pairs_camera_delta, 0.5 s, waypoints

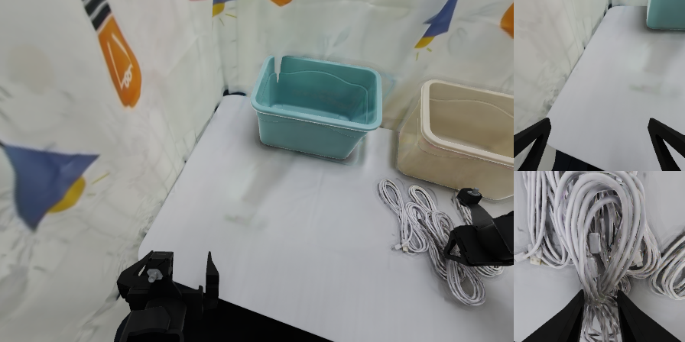R 421 174 481, 0 52 85, 100 -1 1, 32. L -139 159 413, -7 -47 88, 99 5 11, 99. Base. Camera 557, 0 -50 -86

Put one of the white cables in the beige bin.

R: position x=-2 y=-38 z=-67 rotation rx=-0.6 ry=-7.5 rz=-10.5 grip=-32 | L: position x=+0 y=+0 z=+0 rotation rx=+0.1 ry=+0.0 rz=+0.0 | base forward=+0 left=+0 turn_left=-0.1
